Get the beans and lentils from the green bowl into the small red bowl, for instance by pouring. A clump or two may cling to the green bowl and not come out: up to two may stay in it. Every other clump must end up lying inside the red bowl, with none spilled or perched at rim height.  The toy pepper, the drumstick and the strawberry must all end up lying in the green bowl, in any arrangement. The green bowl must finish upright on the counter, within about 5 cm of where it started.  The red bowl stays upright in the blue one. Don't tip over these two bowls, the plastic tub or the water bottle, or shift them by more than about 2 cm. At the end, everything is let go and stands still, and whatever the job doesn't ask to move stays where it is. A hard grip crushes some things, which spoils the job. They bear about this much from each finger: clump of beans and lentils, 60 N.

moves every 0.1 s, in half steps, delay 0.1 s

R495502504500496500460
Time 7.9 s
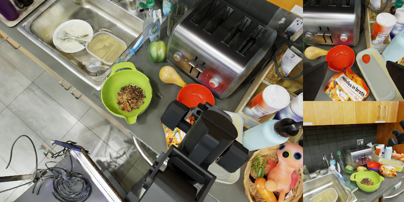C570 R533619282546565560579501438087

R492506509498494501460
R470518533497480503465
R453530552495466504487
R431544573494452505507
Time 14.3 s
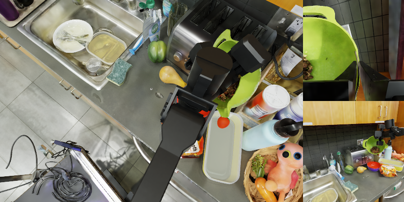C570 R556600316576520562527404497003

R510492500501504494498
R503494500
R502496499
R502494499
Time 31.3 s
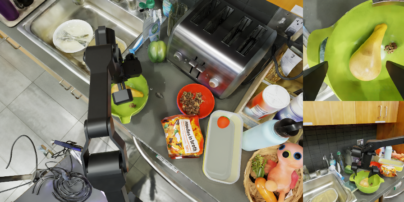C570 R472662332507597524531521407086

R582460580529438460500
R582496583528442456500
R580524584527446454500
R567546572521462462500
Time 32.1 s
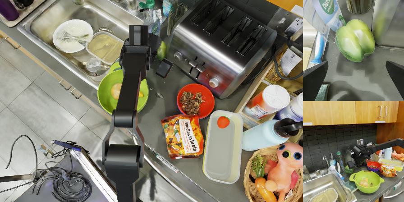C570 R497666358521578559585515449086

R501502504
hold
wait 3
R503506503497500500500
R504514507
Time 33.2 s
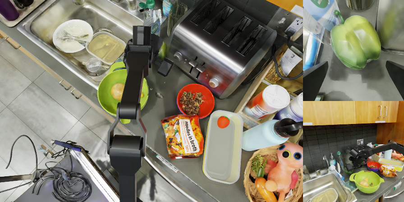C570 R499674364521579557585513450086

R507520518
R505512509
R503504503
hold
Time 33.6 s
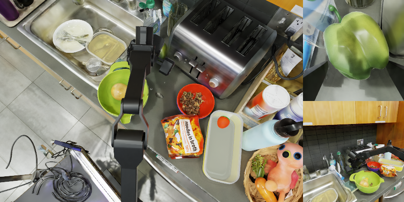C570 R500679367522580556585513449086

hold
hold
R500498500502500499460
R500498500502500499460
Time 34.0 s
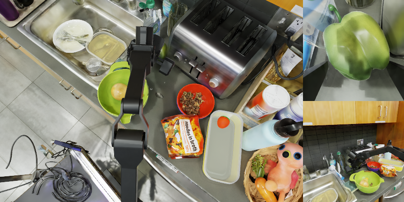C570 R500679367522580556585513449079

R500500500500500500460
R503500500500500500460
R498500501500500500467
R497502500500500500488
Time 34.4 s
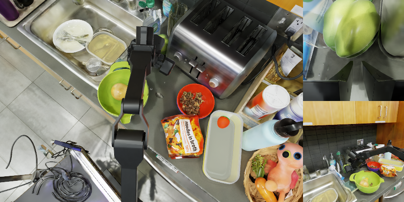C570 R500679367522579557585513449006

R500500500
R500500500
hold
hold
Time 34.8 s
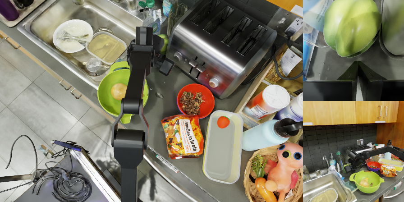C570 R500679367522579557585513449000

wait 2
R497492497500498500540
R495482491502498499540
R482446494498480488540
R469414500498462478540
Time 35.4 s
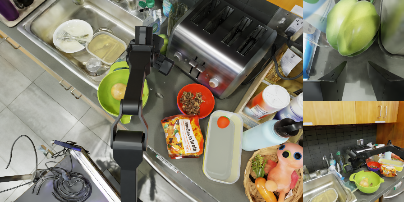C570 R499676366522579557586512451039

R470402514498440460537
R479410525501428448526
R496444524499424436500
R508466519499426433500
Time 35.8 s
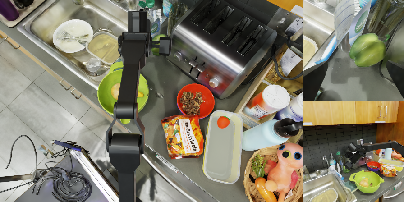C570 R495659370517574565599485492087

R514482514495428431500
R515484511492428431500
R515492506488428432500
R515502503485428432500
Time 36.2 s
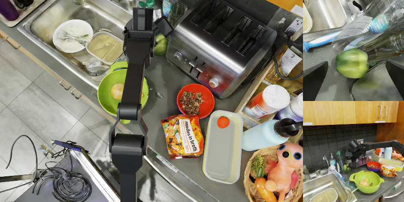C570 R497655373513570571573445540086

R515514493483428433500
R513524484485426435500
R510536474489428436500
R507538471496432439500
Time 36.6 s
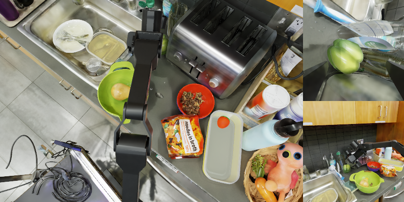C570 R500658371507572569515431571086

R503534482500454459500
R500526497501474479500
R501512502502492493500
hold
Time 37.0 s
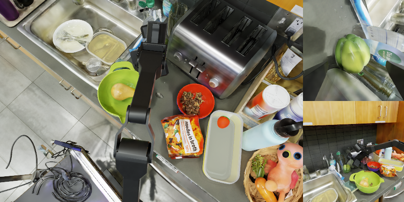C570 R501664368504571570477432570086

hold
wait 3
R500504503
R501510507500502503500
R502530524499504506500
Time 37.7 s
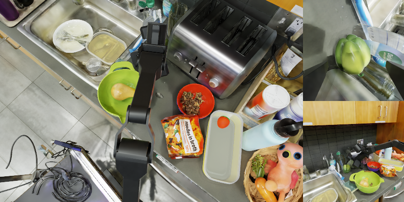C570 R501664368504571571476432569086

R502550540499506506500
R502550543
R499542540
R499526530
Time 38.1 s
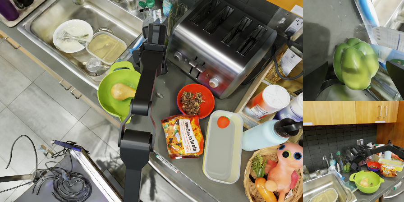C570 R502673375504571570480432570086

R501518520
R502512512
R501506507
R500506503
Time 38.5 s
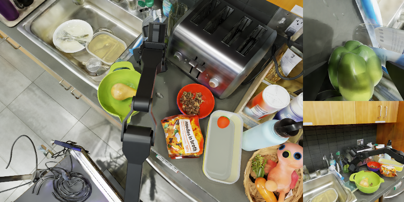C570 R502676379504571570480432570086

hold
hold
hold
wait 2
R499502498500500500494
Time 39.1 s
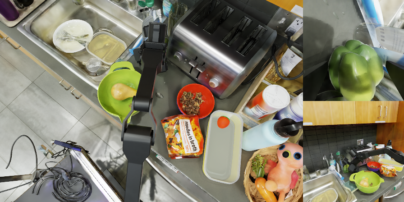C570 R502677379504571570480432570086

R499502498500498500494
R500498500500500500489
R500498500500500500490
R500498500501500502495
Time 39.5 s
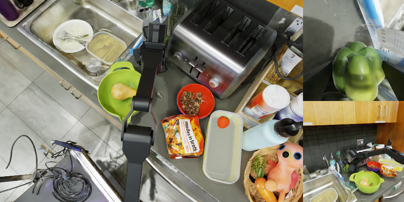C570 R502677379504571570480432570069

hold
hold
R500500500
hold
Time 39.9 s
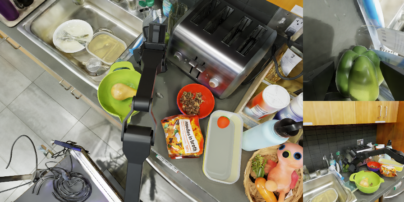C570 R502677379504571570480431570068

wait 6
R500496497
R498494494
R498478478500502500500
R497464466502504499500
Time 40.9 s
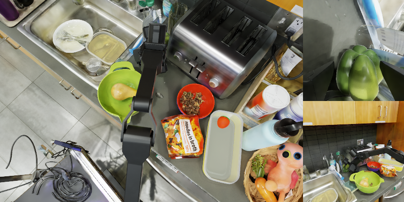C570 R502676377504571570481431570068

R502442465510518502500
R501426470518530503500
R502444483518526503500
R502468496513516503500
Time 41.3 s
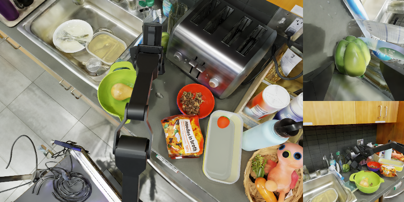C570 R502664372513565575491426566068

R503492500504508502500
hold
hold
hold
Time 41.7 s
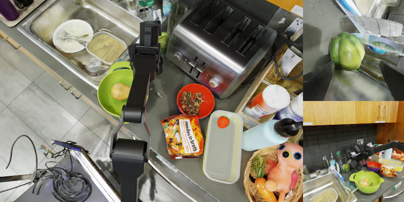C570 R502662371516563576495424564068

hold
hold
R504496505503502500460
R506492511506506501460
R523484543515522506460
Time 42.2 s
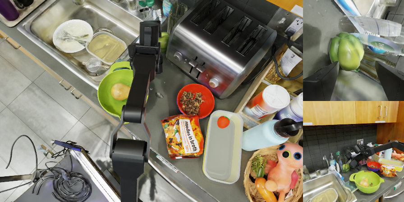C570 R502661372517562577495423563043

R540480573525534511468
R540502573523532512490
R533524558518524509500
R518536532509512505500
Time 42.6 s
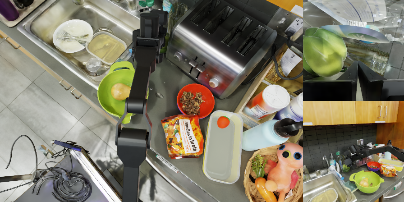C570 R509660385529552580511415551000

R507532512504504502500
R503520503
R500512500
R500506500
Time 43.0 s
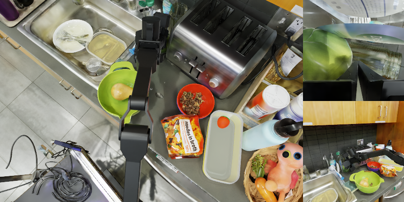C570 R511666387532550580514414548000

hold
hold
hold
hold
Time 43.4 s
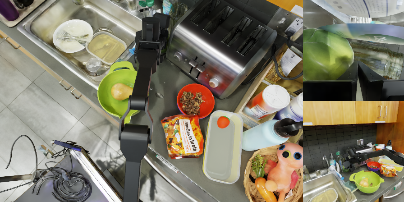C570 R511666387532550580514414548000

R500502500
R499506498497500500500
R494510492494498499500
R487512487493498501500
R483510483490496500500
R485508479487494500500
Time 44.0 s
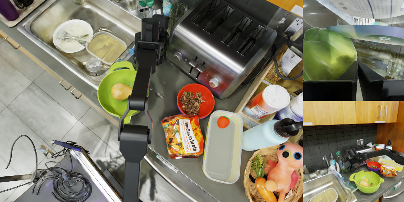C570 R510667386531553579513415551000

R485508479490494500500
R483508480490496500500
R488508486493498501500
R491508489494498499500
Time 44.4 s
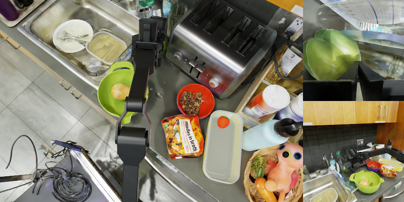C570 R507667382529557577512418556000

R496508495
R497506497
R499506498
R499508498
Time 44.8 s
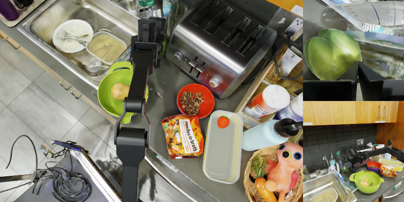C570 R506667381528558576511419557000

R499506498
R499506498
R499504498
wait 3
R496502498498498501500
R493500495498496501500
R488502486497490503500
R485504476497484503500
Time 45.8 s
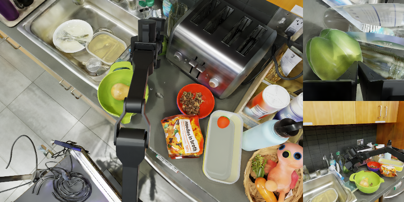C570 R505667380527559576511419558000

R483504470497478503500
R484506469495474504500
R487504469495474504500
R489506468495474504500
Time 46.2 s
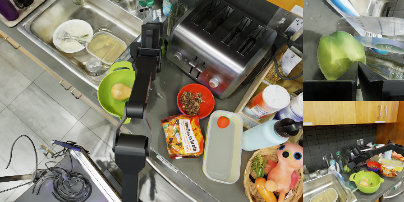C570 R502667375513561578504421561000

R492506475497480503500
R496502485500488503500
R501498494
R502494499
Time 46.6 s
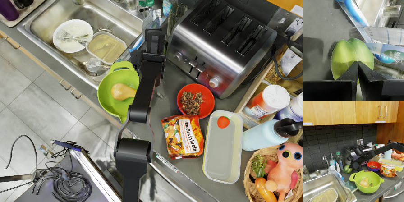C570 R500669370502563577498423563000

R501494502
R504492502
R504490502
R501492502
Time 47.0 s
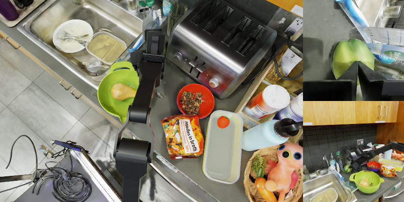C570 R500669370502563578498422563000

R501494502
R501496502
hold
hold
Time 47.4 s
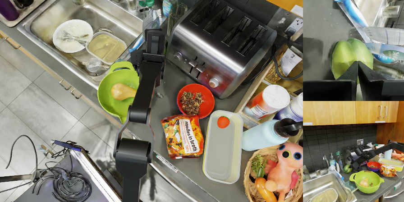C570 R500669370502563578498422563000

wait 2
R502494496500500500540
R498488491497498500540
R499464480487496500540
R496446470477494501540
R498452476480494501538
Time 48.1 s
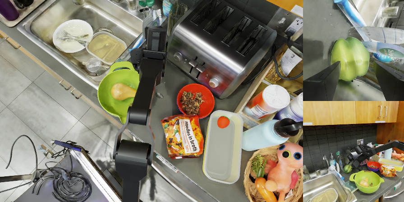C570 R500664368500567574498426567054

R498470486484494500527
R499492496492496499505
hold
hold
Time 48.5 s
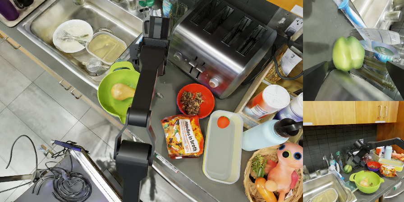C570 R500658365498573568495432573086

hold
hold
R500508500500502503500
R504514502499506506500
R512538514499512508500
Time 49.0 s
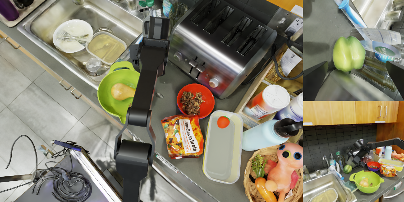C570 R500659365498573568496432573086

R516558526500518513500
R513558528500514510500
R506542526501508504500
R503520519
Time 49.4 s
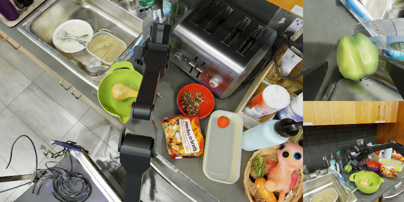C570 R503669369500574568508433573086

R502510512
R501504504
hold
hold
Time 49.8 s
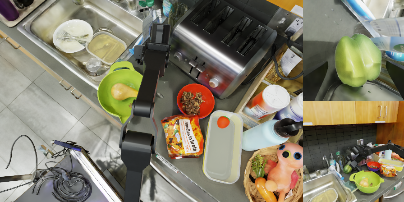C570 R503672371501573568508432573086

hold
R500500503
R501502504
R500506510
R499512514
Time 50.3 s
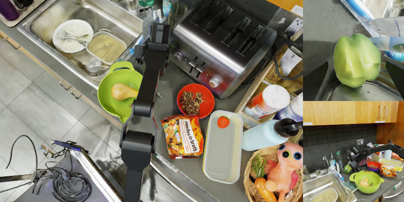C570 R503672372501573568508432573086

R498518517
R500520518500498500500
R500514518
R499512514
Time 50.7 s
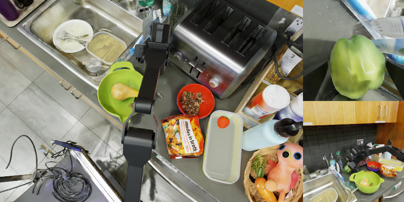C570 R503675375500573568508432573086

R498508507
R500506503
R501504502
hold
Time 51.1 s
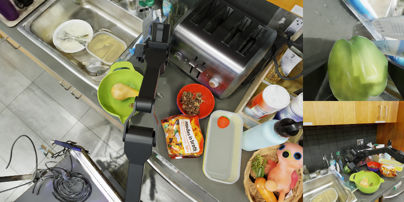C570 R503676377500573568508432573086

hold
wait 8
R500500500500500500493
R500498500500500500493
R500498500500500500486
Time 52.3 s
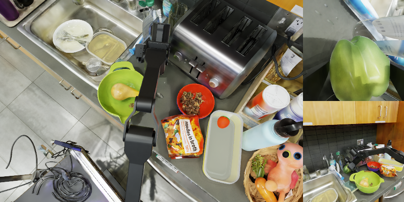C570 R503677377500573568508432573081

R498498501500500500493
R501498502500500500490
R500500500500500500492
R502500499500500500493
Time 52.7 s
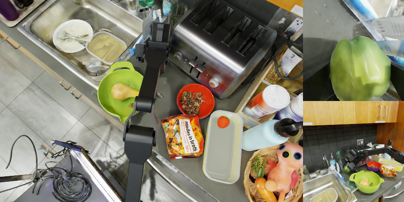C570 R503677377500573568508432573076

R499502498500500500493
hold
hold
hold
